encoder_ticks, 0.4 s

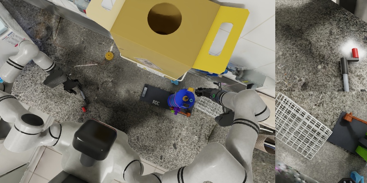R joints -73 -44 -51 -66 4 -58 -58, 421 -332 182, 21 14 -97, -56 83 -1, 34. L joints -13 -65 98 88 77 101 -64, 169 273 52, -28 -47 -83, -79 61 -8, 34. Camera 216 -84 933, 10 4 -99, 41 -91 0
1216,1553,1469,1302,2096,1385,1384,34,1902,1308,3169,3049,2929,3201,1317,34

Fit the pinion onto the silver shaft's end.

1436,1635,1370,1332,2027,1216,1557,0,1902,1308,3169,3049,2929,3201,1317,34
